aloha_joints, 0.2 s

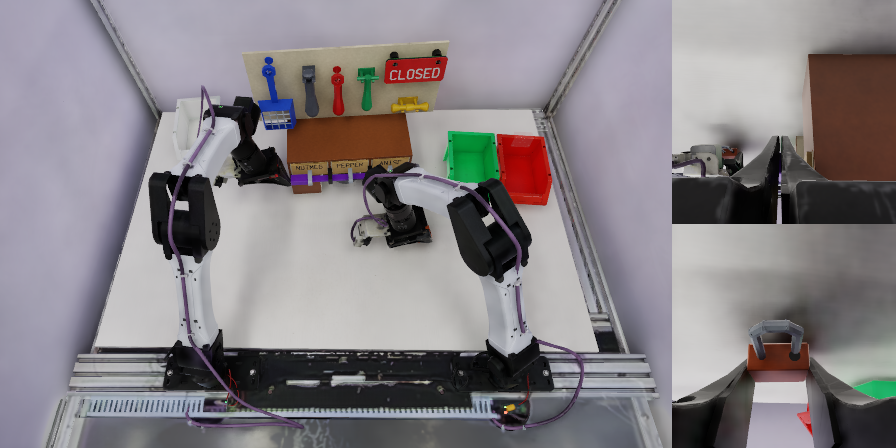R joints 33 122 85 -60 15 -64, 331 -173 16, 3 -28 -96, 99 14 -1, 38. L joints -8 126 110 -71 14 -102, 433 168 94, 1 -26 -97, 100 7 -1, 0. Camera -166 14 957, 49 3 -87, 1 -100 -3
[-0.143, 2.195, 1.922, -1.239, 0.248, -1.789, 0.00, 0.572, 2.135, 1.490, -1.051, 0.263, -1.110, 0.45]

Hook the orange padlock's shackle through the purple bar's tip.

[-0.143, 2.195, 1.922, -1.239, 0.248, -1.789, 0.00, 0.522, 2.019, 1.489, -1.057, 0.147, -1.154, 0.27]
